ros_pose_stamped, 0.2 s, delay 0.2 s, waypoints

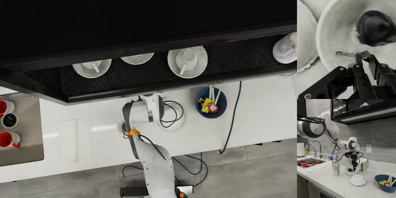R 729 18 59, 2 -5 -100, 55 83 -3, 18. Camera 548 35 1362, 14 0 -99, -4 -100 0
pose: {position: {x: 0.7289, y: 0.0176, z: 0.0594}, orientation: {x: 0.287, y: 0.957, z: -0.022, w: 0.016}}
gripper: {position: 0.0178}

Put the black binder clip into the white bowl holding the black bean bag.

pose: {position: {x: 0.7375, y: 0.0238, z: 0.0532}, orientation: {x: 0.289, y: 0.957, z: -0.007, w: 0.026}}
gripper: {position: 0.0003}
